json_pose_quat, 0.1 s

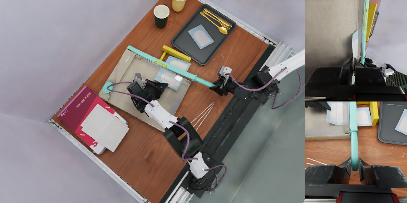R 205 -87 74, 83 14 -53, 16 -99 -1, 22. L 404 59 61, 11 -86 -50, 8 -50 86, 1. Camera 268 330 954, 14 -18 -97, -78 -62 0
{"right": {"position": [0.205, -0.087, 0.074], "rotation": [0.045, -0.873, -0.068, -0.481], "gripper": 0.022}, "left": {"position": [0.404, 0.059, 0.061], "rotation": [0.497, 0.865, 0.064, 0.029], "gripper": 0.001}}

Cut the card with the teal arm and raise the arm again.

{"right": {"position": [0.201, -0.086, 0.056], "rotation": [0.042, -0.882, -0.080, -0.463], "gripper": 0.011}, "left": {"gripper": 0.000}}
